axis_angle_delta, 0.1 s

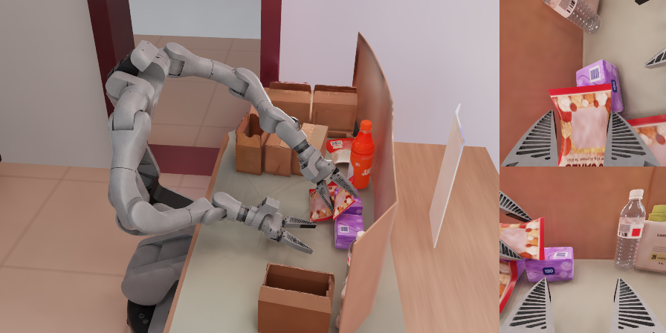R 594 -233 62, 96 -9 -28, -10 -100 0, 118. L 708 -95 121, 65 -34 -68, -70 8 -71, 96. Camera 510 -1555 1256, -8 82 -56, 100 10 0

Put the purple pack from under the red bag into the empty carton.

right position: 1.2 2.0 -0.2; rotation: -0.49 -0.09 0.86 1.2; gripper: 12.0
left position: 0.5 0.7 3.3; rotation: -0.49 -0.59 0.64 0.3; gripper: 9.2
